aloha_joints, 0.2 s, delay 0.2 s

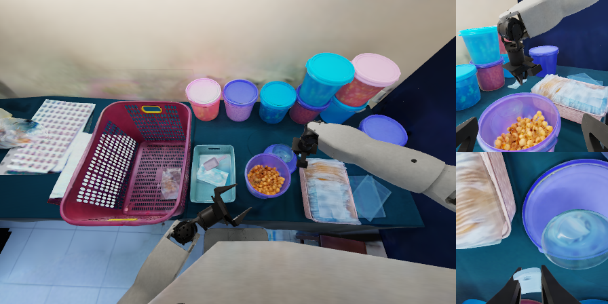R joints -45 -55 77 96 46 25 73, 509 -298 174, 5 -19 -98, 30 94 -17, 17. L joints -40 27 -16 -126 5 -13 30, 267 14 326, 50 -86 1, -86 -50 -9, 89. Torso joints -94. Base. Head 0 63. Camera 160 59 893, 44 0 -90, 0 -100 0
[-0.695, 0.477, -0.285, -2.206, 0.083, -0.219, 0.526, 0.99, -0.793, -0.962, 1.336, 1.681, 0.797, 0.438, 1.283, 0.19, -0.094, 0.000, 0.000, 0.000, 0.000, 1.104]

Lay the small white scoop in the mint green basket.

[-0.668, 0.449, -0.322, -2.137, 0.083, -0.369, 0.519, 0.99, -0.823, -0.953, 1.225, 1.694, 0.448, 0.212, 1.484, 0.00, -0.094, 0.000, 0.000, 0.000, 0.000, 1.104]
